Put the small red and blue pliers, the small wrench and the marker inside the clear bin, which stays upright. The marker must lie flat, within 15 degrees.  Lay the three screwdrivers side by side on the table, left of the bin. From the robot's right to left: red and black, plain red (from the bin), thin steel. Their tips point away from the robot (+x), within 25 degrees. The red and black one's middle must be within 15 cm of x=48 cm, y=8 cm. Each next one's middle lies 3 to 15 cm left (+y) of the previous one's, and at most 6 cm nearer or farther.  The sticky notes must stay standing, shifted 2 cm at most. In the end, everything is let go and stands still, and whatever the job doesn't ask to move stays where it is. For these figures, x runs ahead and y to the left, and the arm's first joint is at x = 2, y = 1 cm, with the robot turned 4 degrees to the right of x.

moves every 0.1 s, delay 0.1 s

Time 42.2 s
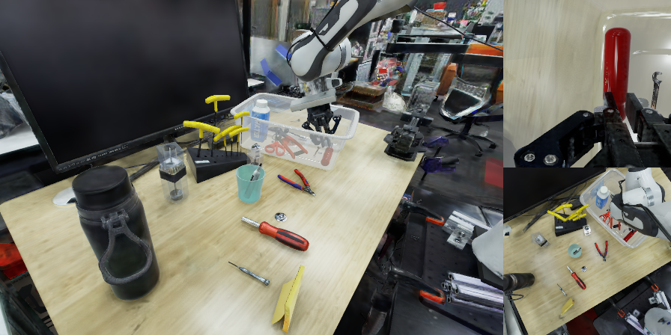C533 R571598437534590475418542538018e597466369

R501506498500500500517
R503511497500500500514
R504515496
R505517495
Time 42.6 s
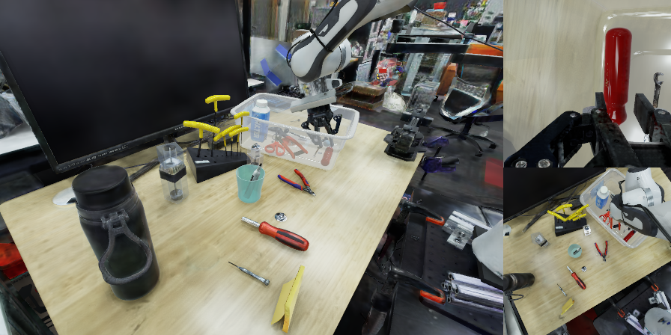C533 R571599436535590474418543538034e597467370

R505517495
R504516496
R503514496
R502511496
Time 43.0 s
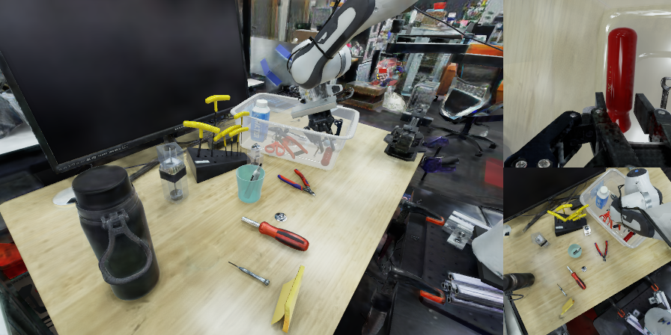C533 R573603435536590474418544538034e596468370

R501510496
R500508497
R500506497
R499505498
